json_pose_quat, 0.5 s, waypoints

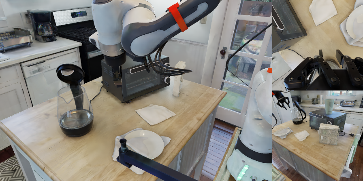R 510 135 261, 21 -35 -91, -60 69 -40, 40. Camera 35 673 611, 51 -71 -48, -81 -59 0
{"arm": {"position": [0.510, 0.135, 0.261], "rotation": [0.041, -0.339, 0.918, -0.204], "gripper": 0.040}}

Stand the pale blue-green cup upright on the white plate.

{"arm": {"position": [0.629, -0.082, 0.334], "rotation": [-0.009, -0.272, 0.958, -0.087]}}
